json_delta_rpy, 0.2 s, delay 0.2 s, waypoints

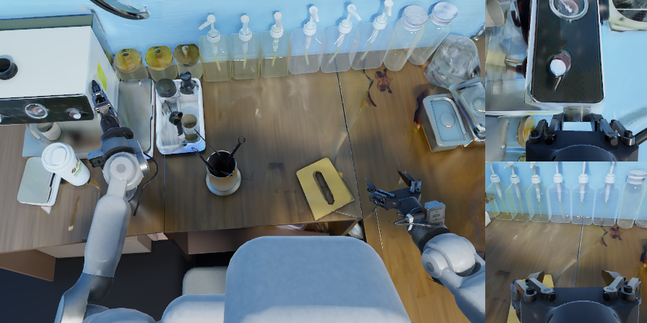R 417 -339 220, 79 20 -58, 23 -97 -1, 89. L 660 429 276, 90 42 -15, 16 1 99, 42. Camera 31 17 1312, 37 1 -93, 0 -100 -1

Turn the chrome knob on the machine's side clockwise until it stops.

{"left": {"position": {"x": 3.0, "y": 1.3, "z": 10.8}, "rotation": {"roll": -1.6, "pitch": 18.6, "yaw": -0.5}, "grip": 0.41}}
